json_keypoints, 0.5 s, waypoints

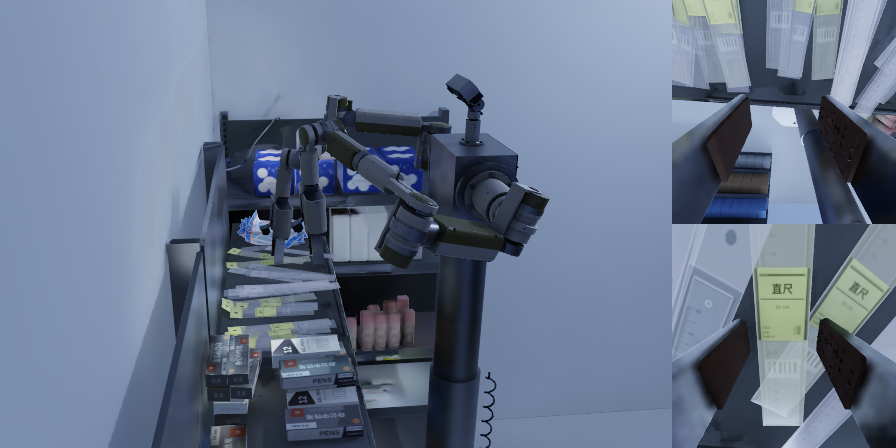R 543 -71 23, 11 1 -99, 12 -99 0, 49. L 450 243 153, -7 -3 -100, 8 -100 2, 50. Camera 566 1774 793, -10 -93 -34, -99 11 0
{"right": {"points": [529.8, -72.4, 141.8, 538.7, -36.5, 22.5, 547.1, -105.4, 22.6]}, "left": {"points": [458.5, 245.8, 273.0, 453.3, 207.6, 154.1, 447.7, 277.6, 152.6]}}

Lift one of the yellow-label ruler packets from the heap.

{"right": {"points": [528.7, -70.7, 133.6, 538.0, -35.4, 14.2, 546.2, -103.3, 14.4]}, "left": {"points": [457.9, 243.8, 270.5, 452.3, 206.0, 151.6, 447.2, 274.9, 150.0]}}
